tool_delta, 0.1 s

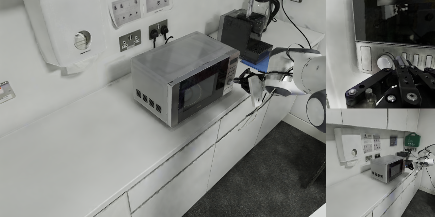R 351 734 1038, -60 42 68, -27 -91 32, 0. Camera 862, 0 66 75, 100 0 0

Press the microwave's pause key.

R498498501500500500500
